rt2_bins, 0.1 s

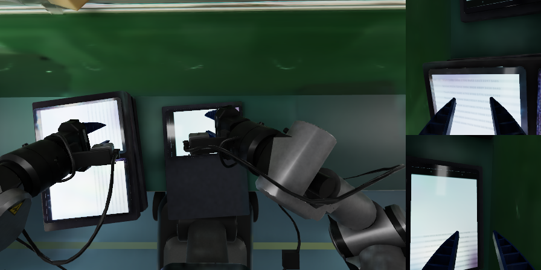R 353 -18 168, 30 44 -85, 93 7 36, 42. L 326 272 168, 37 -22 -90, -93 -6 -36, 41. Camera 300 -1 734, 4 1 -100, -1 -100 -1

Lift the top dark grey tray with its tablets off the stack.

0 123 147 129 136 136 132 96 122 150 129 127 136 129 95
